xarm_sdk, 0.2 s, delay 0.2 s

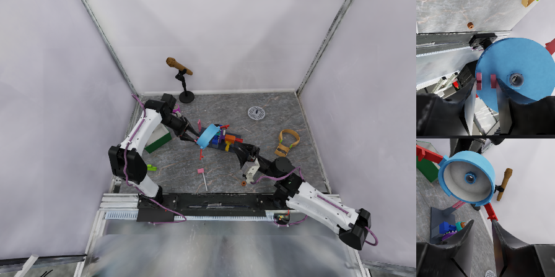R 176 -80 287, 47 87 14, 48 -39 79, 25. L 244 98 250, -7 -68 -73, 57 -63 53, 25. Camera -173 0 971, 50 5 -87, 1 -100 -5
right.set_servo_cartesian([176.1, -80.4, 287.1, 79.5, -37.0, 158.2])
right.set_gripper_position(250)
left.set_servo_cartesian([244.0, 97.6, 250.3, 144.4, 25.5, 24.7])
left.set_gripper_position(254)

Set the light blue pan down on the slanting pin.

right.set_servo_cartesian([175.8, -80.9, 284.0, 77.3, -34.3, 159.6])
right.set_gripper_position(244)
left.set_servo_cartesian([193.6, 51.2, 233.8, 141.4, 42.0, 19.1])
left.set_gripper_position(0)
